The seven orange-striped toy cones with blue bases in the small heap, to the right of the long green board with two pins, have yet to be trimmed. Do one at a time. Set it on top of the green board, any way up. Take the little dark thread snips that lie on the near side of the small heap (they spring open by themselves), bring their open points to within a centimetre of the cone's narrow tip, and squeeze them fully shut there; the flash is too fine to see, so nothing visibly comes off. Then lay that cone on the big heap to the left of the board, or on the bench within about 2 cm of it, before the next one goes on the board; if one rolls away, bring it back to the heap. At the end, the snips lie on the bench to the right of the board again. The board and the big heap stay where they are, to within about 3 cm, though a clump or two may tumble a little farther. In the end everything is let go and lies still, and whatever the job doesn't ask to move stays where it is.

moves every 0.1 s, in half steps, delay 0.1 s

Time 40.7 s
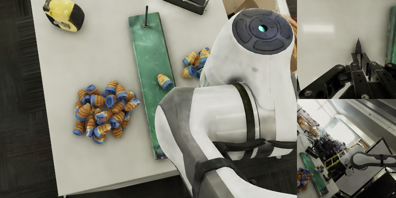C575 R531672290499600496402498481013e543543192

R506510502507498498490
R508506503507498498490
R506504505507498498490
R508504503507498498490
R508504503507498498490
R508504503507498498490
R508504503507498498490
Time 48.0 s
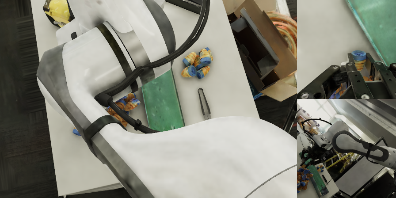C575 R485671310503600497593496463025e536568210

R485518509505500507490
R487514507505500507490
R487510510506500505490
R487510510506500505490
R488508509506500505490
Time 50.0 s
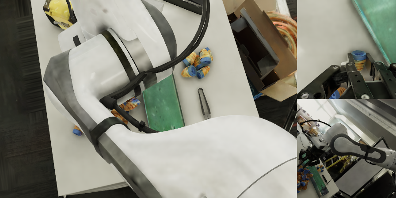C575 R483673312500600500593500463025e537569211

R509476505500500500513
R516460512498500499506
R550434517498516499500
R583412517497530498500
R630418513495556496513
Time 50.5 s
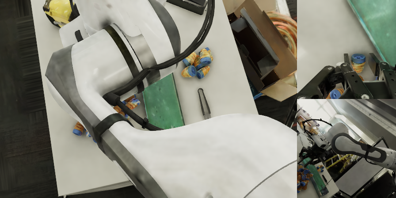C575 R487669316499600502591502460038e539568211

R662430508494578498513
R681454503492592497510
R689472496491598498500
R668484490491588498500
R645486490493576499500
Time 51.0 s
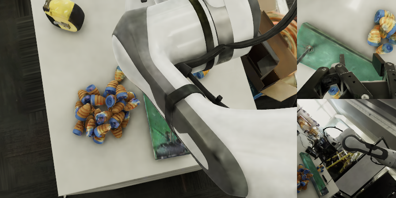C575 R515662322499600502565502424051e547564209

R601488485494552498500
R564490484496532499500
R528486481496518499500
R508484481496510499500
R501482483497508500500
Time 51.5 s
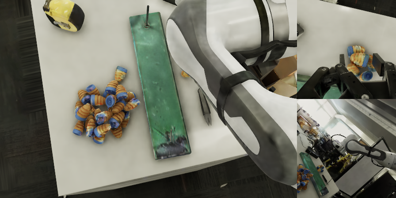C575 R532664323500600501543500410051e552564209

R499482482497506500500
R499482482497506500500
R501482483497506500500
R502482484
R503486487
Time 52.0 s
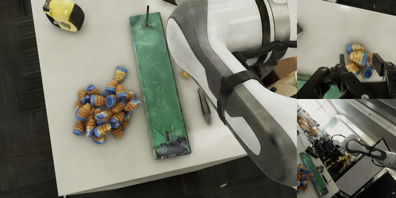C575 R532663322499600500541501409051e552563208

R501492488
R501498493
R501502496
hold
hold
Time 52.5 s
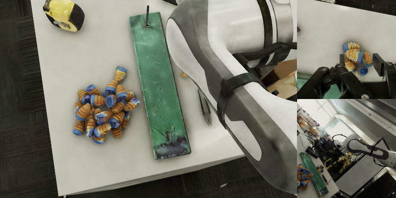C575 R533661320500600500540500408051e552561207

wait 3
R498500503
R499500504
R498500506
R498500506
R498500506
R498500506
R498502506
R498502503
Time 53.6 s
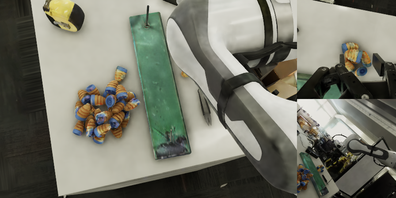C575 R533661320500600499540499408051e552561207

R498504503
R498504503
R499504502
hold
hold
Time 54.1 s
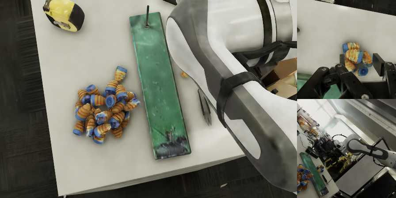C575 R532661321500600499540499408051e552561207

hold
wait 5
R501514506500492500500
R499528512500484500500
R499544512501486498500
R500554510501490498500
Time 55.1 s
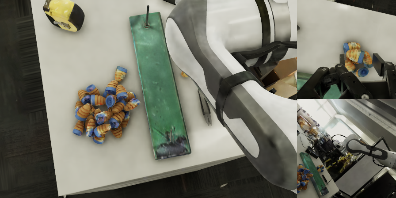C575 R532663321499600499544499410051e552562208

R503544510
R501528511
R502512514505498497500
R502504514507498498500
R502502514507498498500
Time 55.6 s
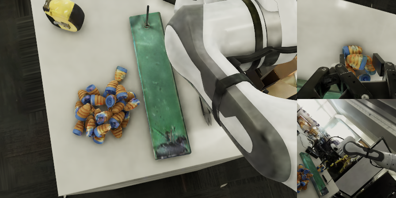C575 R532669320499600497546497411051e552565210

R502504514505498497500
R503504510504498498460
R501506506503500500460
R501506506503500500460
R502504504501500498467
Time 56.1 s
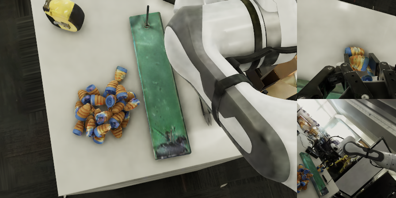C575 R532669321500600498546499411038e552565210

R500504503501500498468
R500504503501500498468
R500504503503500500468
R500506503
R500506503
R499506502
R499506502
R499506502
R500506500
R500506500
R500488500
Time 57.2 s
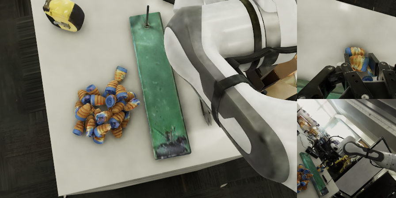C575 R532669322500600499547499412037e552565209

R498472499
R474436482500510500490
R449404462500520500490
R406404428497534500490
R372418394496544499490
R373466374491544498490
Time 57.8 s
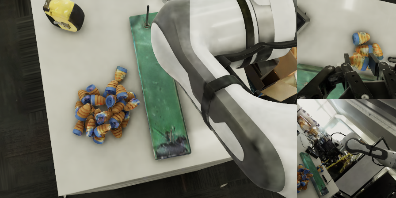C575 R521659321499600503537503407037e549561207

R387508372491540498490
R434534402493528499490
R476546433496518499490
R506536457497512500490
R519524472497510500490
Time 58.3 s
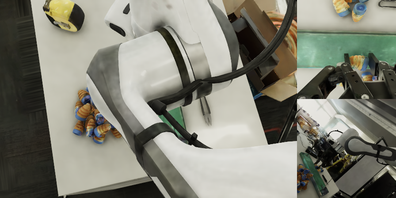C575 R504664308500600500524500403037e543554202

R517512478497508500490
R512504481497508500490
R508500483497508500490
R505498484497506500490
R505498484497506500490
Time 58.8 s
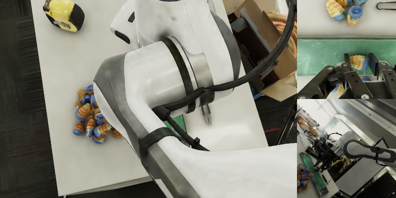C575 R506666307500600500523500403037e543554202

R505496484497506500490
R505496484497506500490
R504496485
R504494488
R503492490
R503490492
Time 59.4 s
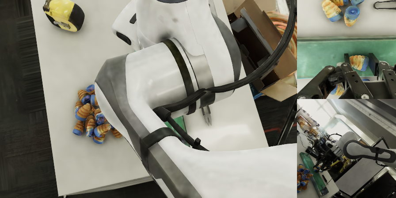C575 R506667306500600499520499402037e543554202

R502490494
R501494496
hold
hold
hold
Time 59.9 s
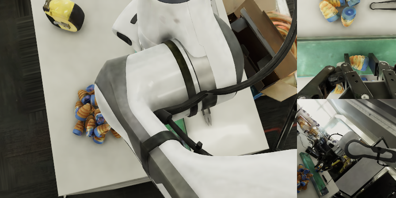C575 R506666305500600499520499402037e543553201

R499510502
R499516502
R499514502500500500514
R498512506502500501513
R497494508503500500513
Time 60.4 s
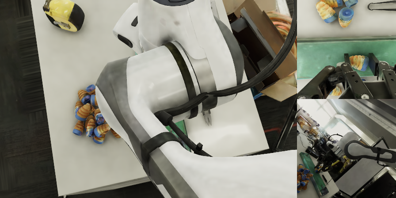C575 R507667304501600498520498402040e543553201

R495476509503500500506
R509444502503528500500
R522414492503556500500
R548414474500592500490
R570426453498618499490
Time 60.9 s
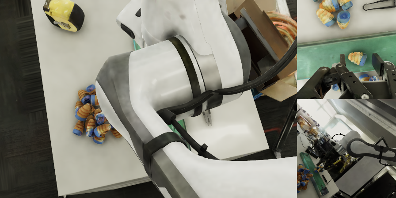C575 R508660305499600500503500400048e543550198

R587456439497636498493
R591484429497644498500
R586516430497646498500
R578538437500646500500
R556568452501622498500
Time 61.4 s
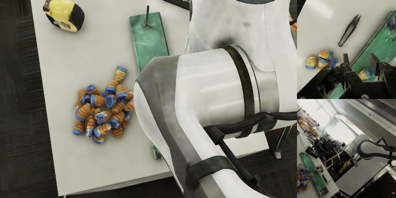C575 R525654296500600499425499434040e544541189

R536590467501596498500
R512584481501558498500
R497572495503530500500
R488558506503512500500
R486552512
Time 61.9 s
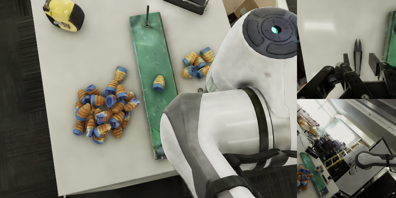C575 R533667289500600499402500479040e545540188

R486546514
R488542516
R489536517
R490532515
R490526515
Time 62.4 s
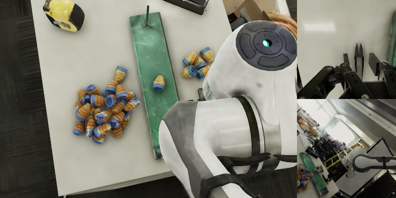C575 R533672289500600499402500481040e544542190

R489522517
R488518516
R488516516
R488514516
R490514515
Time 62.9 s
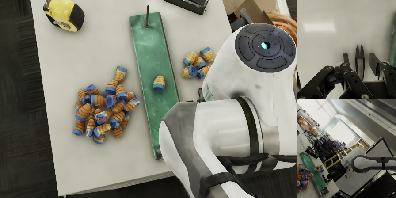C575 R533673289500600499402500481040e544542191

R492514514
R494510513
R497506513
R501504508
R503504505
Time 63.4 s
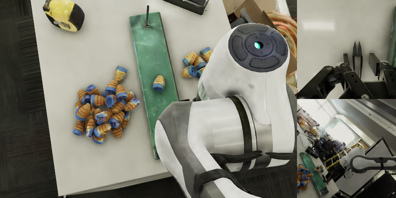C575 R531674290499600500402499480040e544543192

R504504501
R504504498
R502502497
R502502497
R502502497
R501502498497500500465
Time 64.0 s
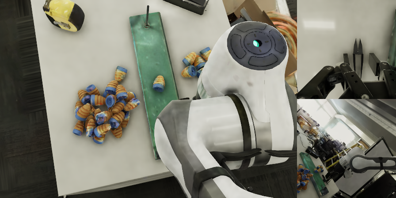C575 R531674291500600500402500479040e544544192

R500502500497500500465
R501502498497500500469
R501504496497500500478
R501490496497500500488
R499476494497500500492
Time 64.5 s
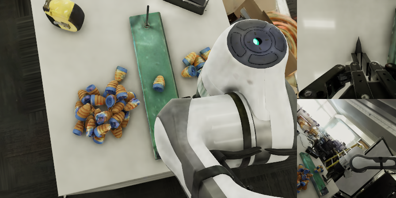C575 R531674292500600501402500479013e544544192

R486446512497500500492
R469414529497500500492
R438408566
R410412592
R392438611
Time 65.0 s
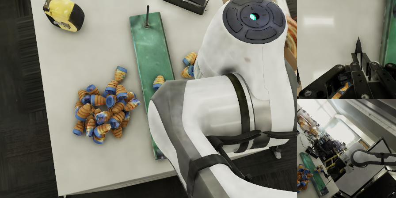C575 R526664298500600500402500479013e542546194

R384468625
R393494622
R404508618
R431516591
R454516568
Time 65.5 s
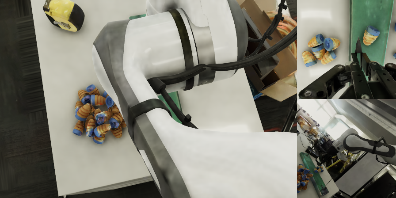C575 R508662317501600500402501479013e535558204

R475516539
R489516517
R493508502
R495502493
R495494493
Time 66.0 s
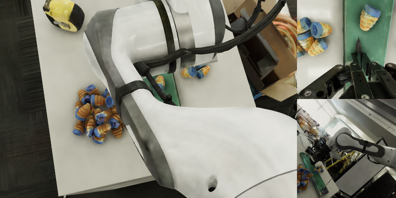C575 R505669321501600499402501479013e533567210

R495492493
R495492493
R495492493
R495492493
R495492493
R495492493
R495492493
R495492493
R496492492
R498492493
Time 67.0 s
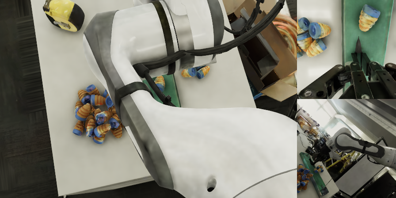C575 R505669321501600499402500479013e533567209

R501492496
R503492500
R503494500
hold
hold
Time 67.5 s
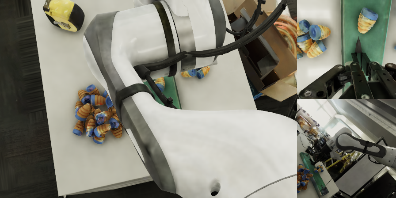C575 R505667320500600499402500479013e534566209

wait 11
R498502499
R498502496
R499504494
R498504493
R499506492
R499506492
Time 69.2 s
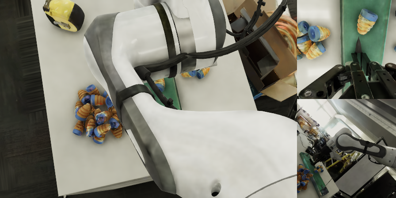C575 R505668319500600499402500479013e534565209

R498504493
R498500493
R498500493
R498500493
R498500493
R499500494
R499500494
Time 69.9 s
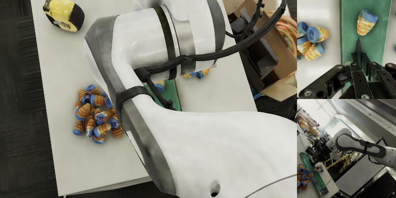C575 R505669319500600499402499479013e534565209

R501500496
hold
hold
hold
hold
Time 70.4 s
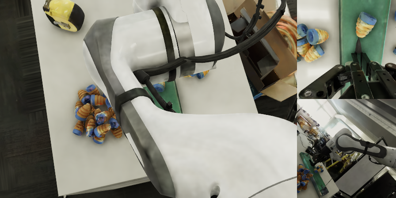C575 R504669318500600499402500479013e534565208

hold
R502502501500500500514
R502502501500500500505
R502502501500500500505
hold
hold
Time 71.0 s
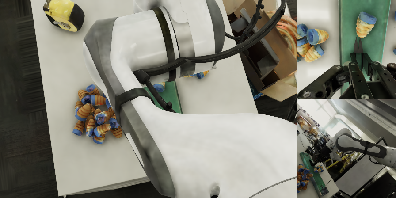C575 R504669318500600499402500479018e534565208

hold
hold
R502502501500500500487
R502502501501500498487
R502502501501500498490
R502502501501500498492
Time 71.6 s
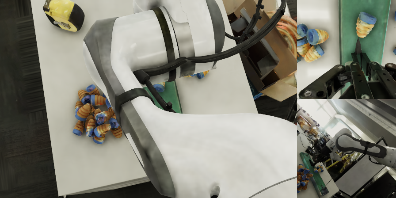C575 R504669318500600499402500479013e534564208

R502502501501500498492
R502502501501500498492
R502488501
R503472500
R524450476
R547426450
R580428415
R606438385
R621468363
